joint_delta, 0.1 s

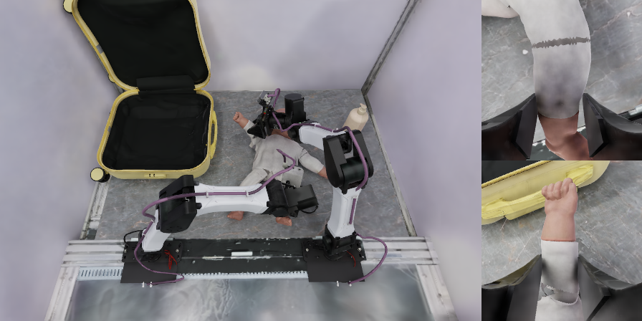R joints 16 114 72 15 -51 -15, 445 -41 124, 31 91 -28, 93 -36 -12, 40. L joints -80 119 97 -45 -29 -57, 141 -147 81, 53 -24 -81, -31 -95 7, 47. Camera -181 -8 937, 50 1 -86, 0 -100 -1

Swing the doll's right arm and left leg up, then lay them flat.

R534555606291575424487 L474477434577433476482
